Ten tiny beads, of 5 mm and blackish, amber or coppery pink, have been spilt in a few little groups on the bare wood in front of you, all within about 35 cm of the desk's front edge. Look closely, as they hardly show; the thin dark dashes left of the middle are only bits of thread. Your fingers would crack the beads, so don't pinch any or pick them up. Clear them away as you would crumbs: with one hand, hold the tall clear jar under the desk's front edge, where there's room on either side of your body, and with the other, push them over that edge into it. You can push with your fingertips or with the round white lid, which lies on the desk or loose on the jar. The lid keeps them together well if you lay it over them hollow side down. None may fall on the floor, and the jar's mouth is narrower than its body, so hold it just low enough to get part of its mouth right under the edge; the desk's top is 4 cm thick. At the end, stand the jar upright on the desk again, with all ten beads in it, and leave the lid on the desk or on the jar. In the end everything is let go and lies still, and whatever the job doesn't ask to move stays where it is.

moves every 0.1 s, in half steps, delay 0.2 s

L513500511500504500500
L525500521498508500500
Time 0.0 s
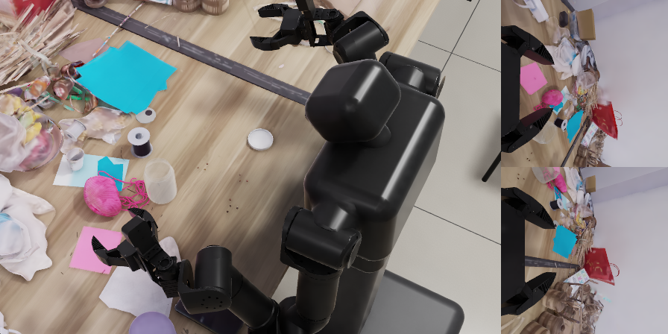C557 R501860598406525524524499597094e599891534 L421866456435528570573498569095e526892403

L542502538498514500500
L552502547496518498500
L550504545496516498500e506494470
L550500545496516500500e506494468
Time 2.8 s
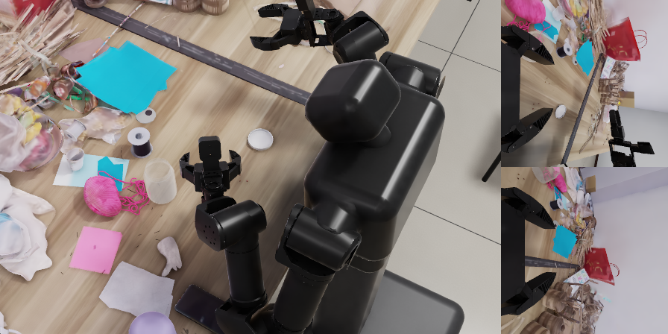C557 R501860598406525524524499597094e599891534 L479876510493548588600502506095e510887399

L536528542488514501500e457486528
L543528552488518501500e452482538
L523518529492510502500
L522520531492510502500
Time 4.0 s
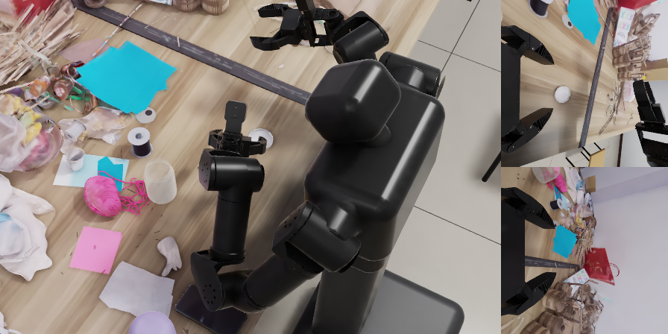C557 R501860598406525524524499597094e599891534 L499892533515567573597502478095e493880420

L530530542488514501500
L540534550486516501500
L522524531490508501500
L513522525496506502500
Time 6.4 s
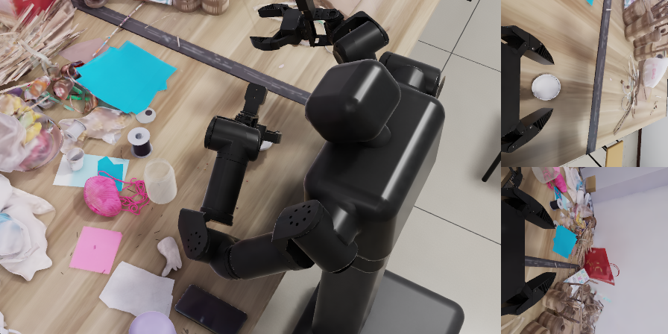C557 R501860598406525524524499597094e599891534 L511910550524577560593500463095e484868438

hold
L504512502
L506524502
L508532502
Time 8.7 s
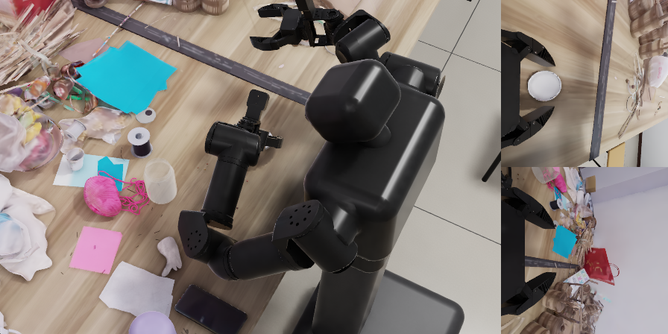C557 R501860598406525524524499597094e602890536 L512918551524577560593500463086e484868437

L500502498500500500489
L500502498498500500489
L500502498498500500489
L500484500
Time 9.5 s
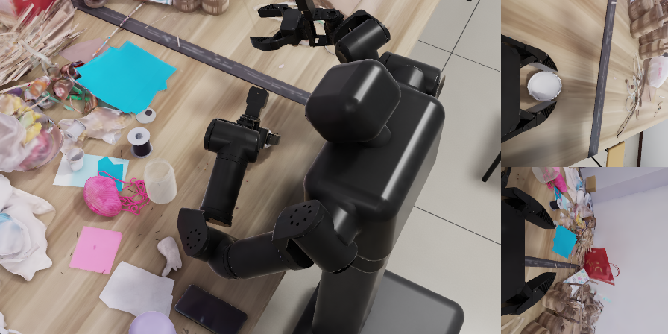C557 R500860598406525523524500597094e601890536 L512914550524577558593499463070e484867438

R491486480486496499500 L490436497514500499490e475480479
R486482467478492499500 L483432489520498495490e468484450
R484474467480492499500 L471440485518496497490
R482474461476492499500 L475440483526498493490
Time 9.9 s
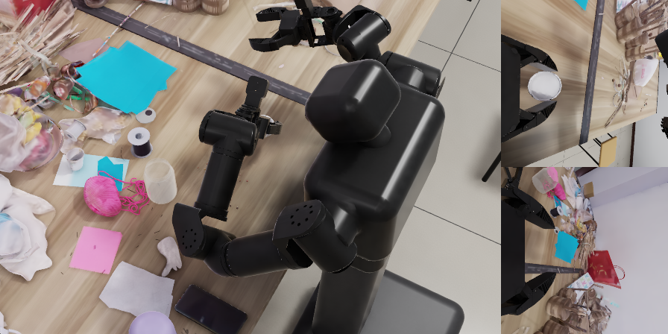C557 R499860594406529517521510597094e599889541 L512900550525573564593500463070e481865436

R478472451470488498500 L473440477535496490490
R491482474474494497500e536458580 L477470479520496495490
R492472460464490496500e522454583 L485468479520498495490
R491462447454488496500e510452581 L477448479530498492490
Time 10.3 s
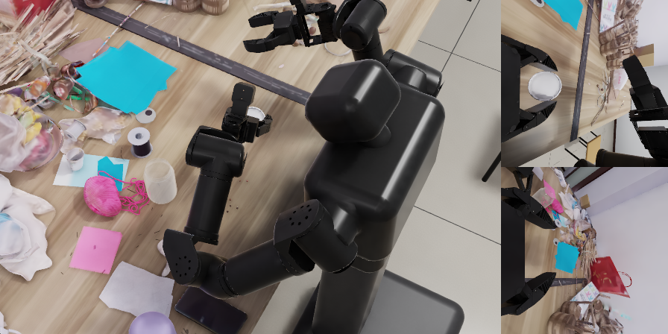C557 R495857587405531508515522596094e595886548 L506888547526558577594502466070e478865421

R487456439448486495500e526446581 L463448470535494490490
R485456433442482493500e542438582 L469446472535494490490
R483464433440482491500e544438574 L471448471535496490490
R481476441443484487500e533446560 L469448472535496490490
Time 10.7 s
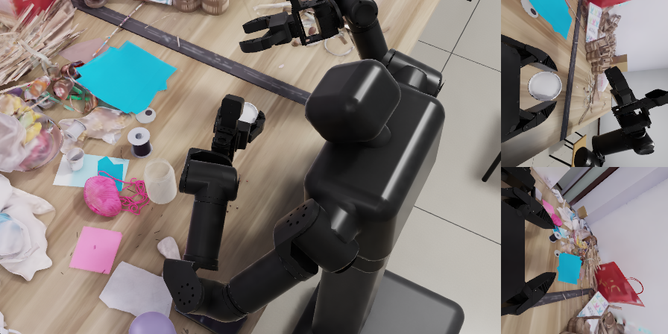C557 R492853579405532496509539592094e598880558 L501877543528537589595504469070e481867406

R481492449453486488500e514464537 L467452472535494490490e543524450
R478492451462486492500 L467452472535494488490e544528460
R478486451464486496500 L467454472533494488490
R478482453466488496500 L465454474533494490490
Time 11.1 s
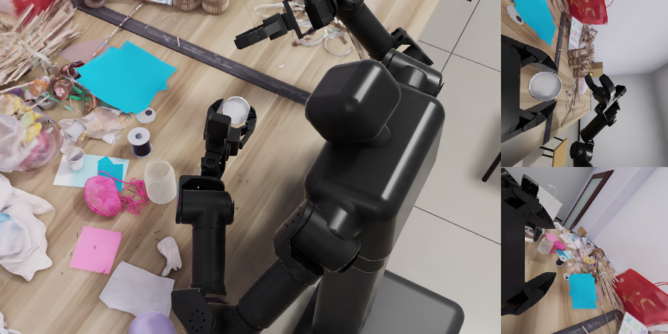C557 R488847567409531473503569572094e603871569 L495864538527510596596505472070e487871395

R478484451466488494500 L465450474535494490490
R479482449466486496500 L465450474535494488490
R479482449464486496500 L467448474535496488490
R479480449464486496500 L467448474535496490490
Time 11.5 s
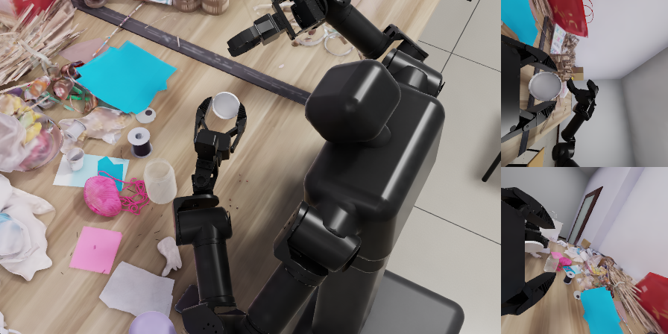C557 R484843557413525457499586551094e601870570 L488852532523482596597504477070e494875391

R479482447466486496500 L465446474535494490490e539536528
R477480447466488496500 L463446474537494488490e540536534
R486488467480492497500 L477470485520496493490
R486488463480492497500e488502499 L477472485518498493490
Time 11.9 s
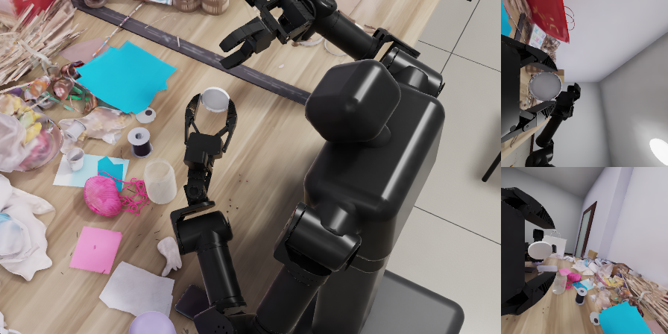C557 R480838547418514444498596527094e596871570 L482840527519456588598503481070e501881394

R482480453470490496500e482506493 L473452477526498491490
R488488461480490499500 L481470487518496493490
R490490463488494499500 L490486494510498497490
R490488461490496499500 L492490494508498498490
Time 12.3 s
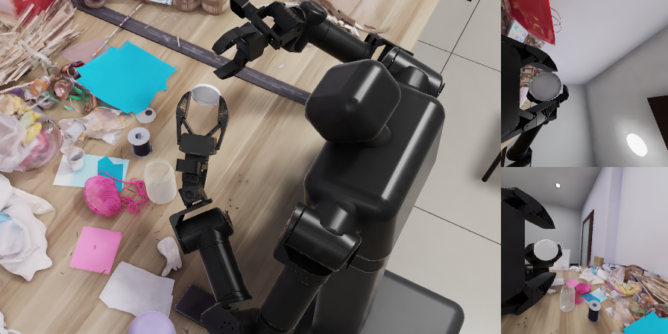C557 R477835539422505438500600509094e593873568 L477832523514441580598500483070e504884399

R492492456492494500500 L490488496506498498490
R494494466492496500500 L492490496504500498490
R495494474494496502500 L496492496
R497496476 L498496498e508506508
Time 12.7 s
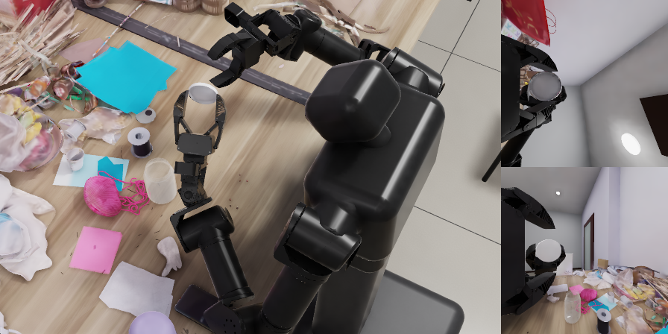C557 R475834533423501436500600502094e591875566 L476829522512437577599500484070e505886402

R497498480 Le508506508
R499498480
R499498482
R499500480
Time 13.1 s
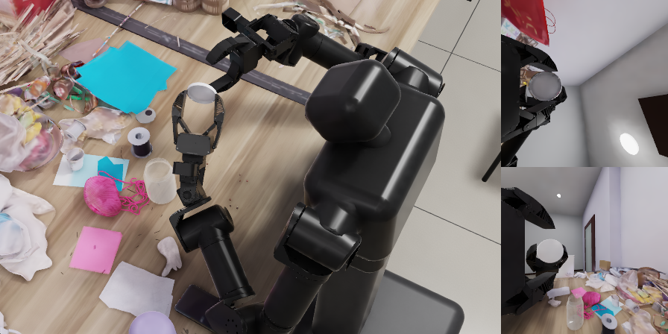C557 R474833529424500435500600500094e590876564 L475829521512436576599499484070e506886402

R499500482
R499500488
R500500494
R500500496
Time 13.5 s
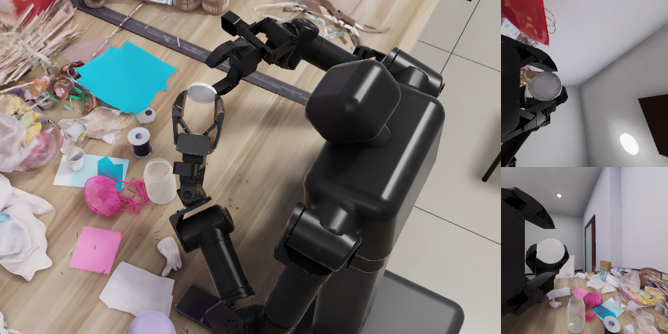C557 R474833526424500435500600500094e589877563 L475829521512436576599500484070e506886402

hold
R500500496
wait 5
R489500485
R475500471
R483496473
R495496486
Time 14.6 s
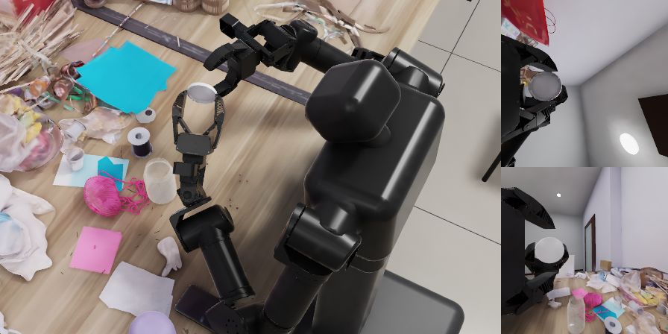C557 R472834524424500435500600500094e588878562 L475829521512436576599500484070e506886402

R498498496500500500495
R500498496500500500495
R500498498500500500493
R500500500500500500495
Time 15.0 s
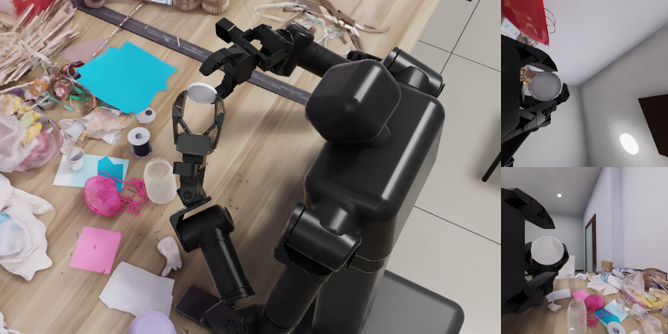C557 R471833521424500435500600500093e586878561 L475829521512436576599500484070e506886402

hold
hold
hold
hold
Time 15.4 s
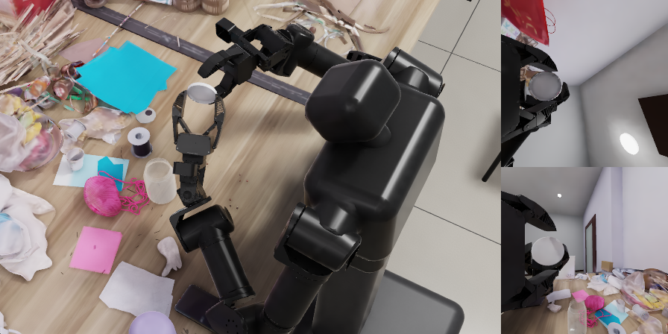C557 R471833521424499435499600500087e586878561 L475829521512436576599500484070e506886402

R500500500500500500472
R500500500500500500472
R500500500500500500477
R500498500500500500490
R500498500500500500491
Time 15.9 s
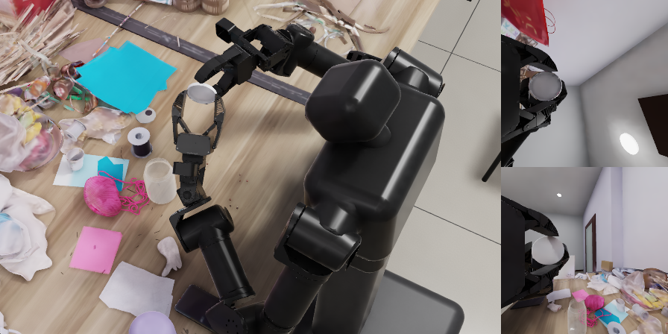C557 R471833521424500435500600500068e586878561 L475829521512436576599500484070e506886402

R500498500500500500492
R500500500500500500492
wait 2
L500500500502500500525
L500500500502500500525
L498500500500500500520
L496500500500498500509
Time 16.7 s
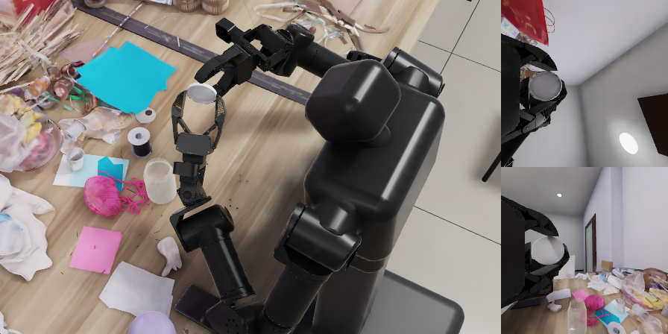C557 R471833521424500435500600500068e586878561 L475829521513436576599500484079e506886403

hold
hold
hold
hold
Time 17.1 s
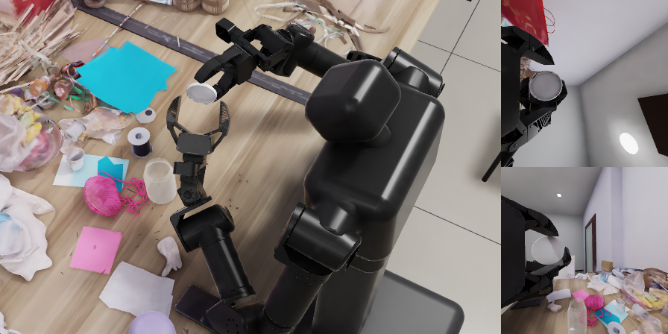C557 R471833521424500435500600500068e586878561 L475829521512436576599500484095e507886402

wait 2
R503500516 L499500484
R506500532 L496500470
R509508551506498502490 L491504449496498500500
R515516557510494506490 L487510435492496500500
R511514551508494506490 L489510443492496500500
R512524531514490509490 L485520449486490499500
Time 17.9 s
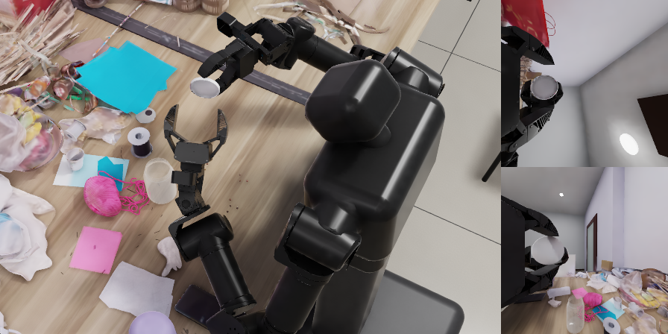C557 R473835527426500433498600503068e587876564 L474829514511437577599499485095e507884395

R517534513521484513490 L479532447476486499500
R511526511514490509490 L486526461482490499500
R512526505514488509490 L488524463482490499500e519468441
R518536499521482515490 L482534453474484497500e522452425
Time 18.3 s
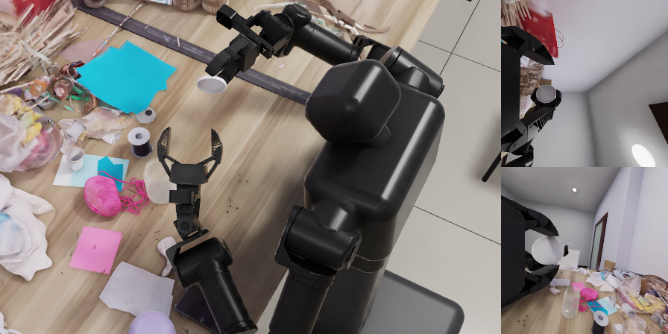C557 R476840532432503427490599513068e585872568 L469834503504447584600497493095e509877379

R508522502514490509490 L488522465482488499500
R508518504514490509490 L492524468482490499500
R516530501521482515490 L480536455474486499500
R508518504513488511490e487482513 L490524467482490499500
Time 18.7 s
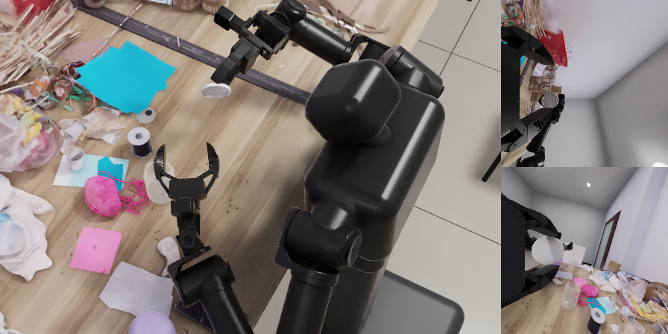C557 R479846532439508421481595524068e582870569 L466839496495459591600496503095e511869367

R508514504511490511490e489484513 L490524467482490499500
R518532501523484513490 L482534453474486497500
R510518499514488509490 L490524467482490499500
R512512503515488511490 L494528470482490499500e519456471
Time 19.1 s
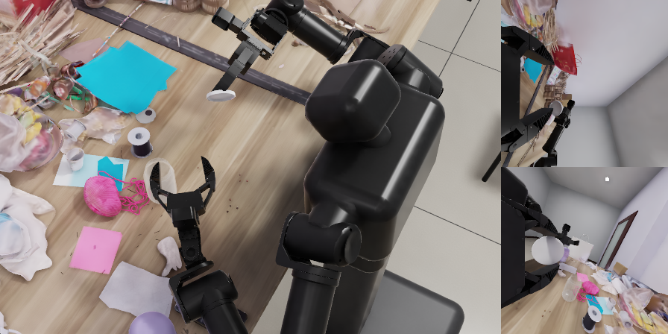C557 R482852532447513416470589533068e578867571 L461846487485474595599496514095e513857357

R516530499521482515490e519474527 L482538457474486497500
R514520499517488511490e521476525 L489526471482492497500
R514522495517486511490 L491534480480492497500
R518534497523480513490 L483554475470488496500
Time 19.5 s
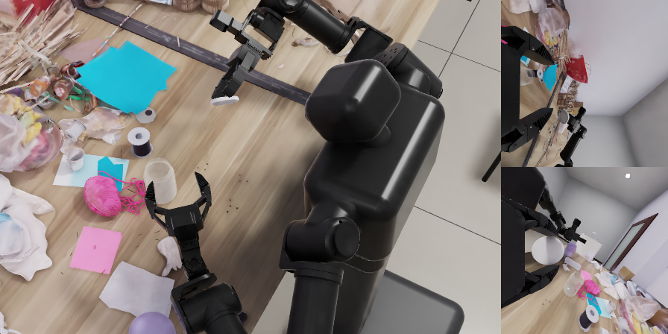C557 R484857532454519413459582540068e579863575 L458852480477488596597498523095e516846349

R520530493523480515490e530460532 L485564485470490494500
R518532493523482515490e534456534 L488568501472496493500
R516532497518486509490 L496552510478500495500
R514524495516486509490 L495550516480500495500e470494508
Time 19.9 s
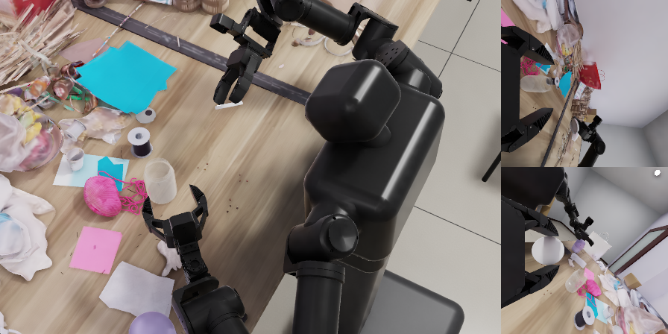C557 R487862532462528412446570546068e583857580 L454863476470508595595499531095e518842347

R512524497518486509490 L495562524478500493500e453490514
R514524497518486509490 L495560528478500493500
R514526497517484511490 L495562526478502493500
R516530497519484513490 L495566526478502493500
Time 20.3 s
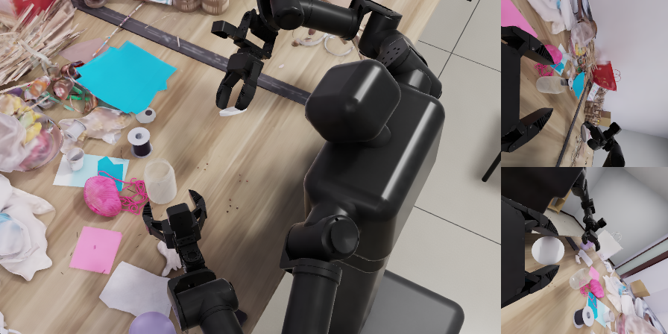C557 R490868532468537413436560549068e586853583 L453876480469524592595500532095e509837350

R514524497515486511490 L493556520480502495500
R516528497517484511490 L497552510480504497500
R518536497523480515490 L501548510486502495500
R522540495525478515490 L504526508492500498500
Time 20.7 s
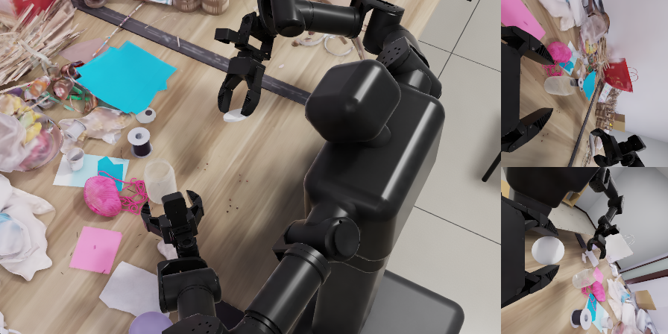C557 R492873532474546415426547548068e589851584 L451886484471538588595500531095e488819360

R522540495525478515490 L504510502
R522540495523478515490 L504502500
R522540497523480515490
R522542497525480515490
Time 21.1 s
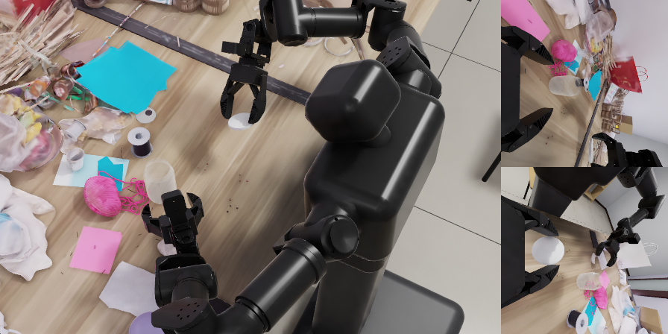C557 R496881532480559421414528543068e591849585 L451891485471542586595501531095e483816365

R524540495521480513490
R518528493514486507490
R514524497510490504490
R512522497510490506490
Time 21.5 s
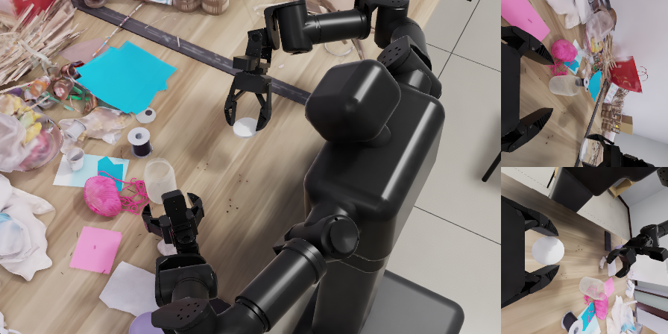C557 R499889532483569430407512535068e594848586 L451891485471542586595500531095e483816365

R512522499510492506490
R512518497508494504490
R510514499508494502490
R508514498508494504490
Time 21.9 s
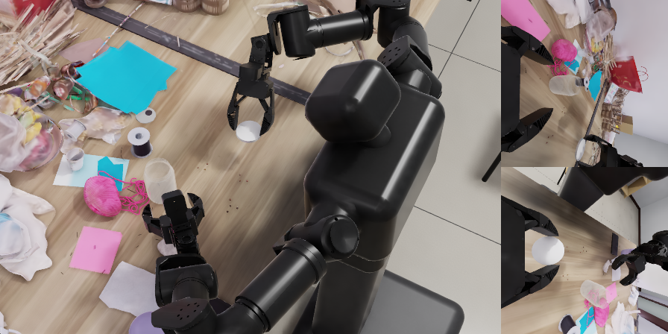C557 R501893531484573434405505529068e596847586 L451891485471542586595500531095e483816365

R508514498506494504490
R508514498506494504490
R506510498
R502504498
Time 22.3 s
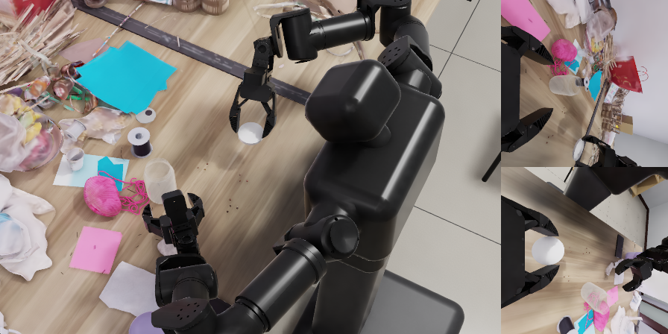C557 R503895531484576437403500525068e597847586 L451891485472542586595500531095e483816365

hold
hold
L495508516
L489516529
L484528543
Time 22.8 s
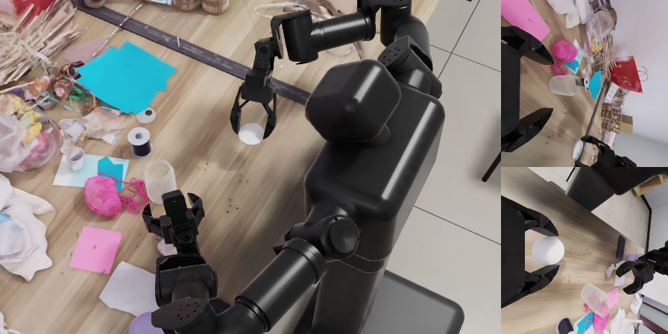C557 R503896531484577438403499524068e597847586 L451891486472542586595500531095e482816366

L479536553
L486530547
L484530547
L479532553
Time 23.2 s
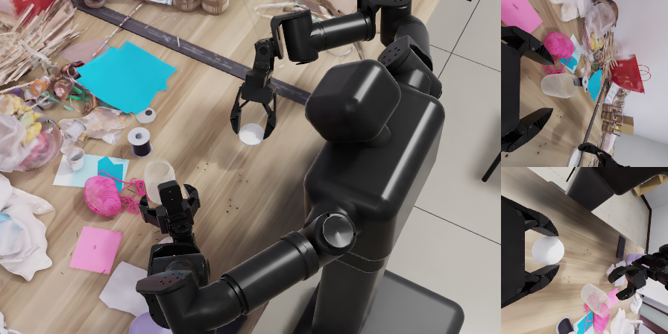C557 R503896531484577438403500524068e597847586 L448896495472542586595500531095e472815379

L486522535
L488522533
L482526545
L485522549
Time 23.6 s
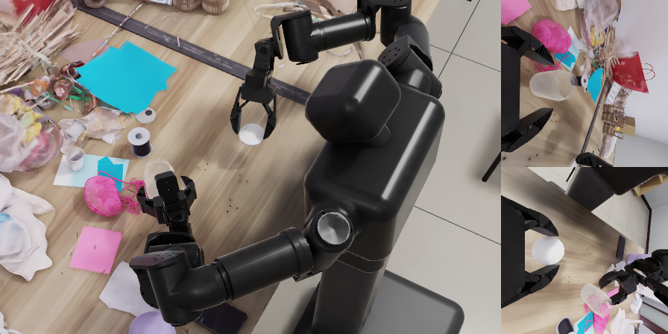C557 R503896531484577438403500524068e597847586 L445901504472542586595500531095e467818391

L484520537
L489512517
L496504506
L498502500500500500469
